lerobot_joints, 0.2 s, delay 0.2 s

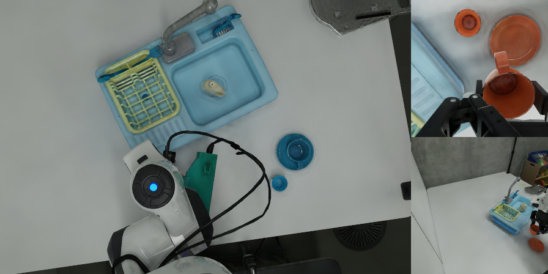R joints -13 20 17 -146 -16 163 -52, 442 58 136, -2 3 -100, -95 32 2, 60. Camera 459 -38 1154, 7 -1 -100, -17 -99 0
{"j1.pos": -13.3, "j2.pos": 19.5, "j3.pos": 16.7, "j4.pos": -145.6, "j5.pos": -16.2, "j6.pos": 162.9, "j7.pos": -52.2, "grip.pos": 68}

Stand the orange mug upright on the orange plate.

{"j1.pos": -7.4, "j2.pos": 22.5, "j3.pos": 6.9, "j4.pos": -151.6, "j5.pos": -28.1, "j6.pos": 173.0, "j7.pos": -50.3, "grip.pos": 23}
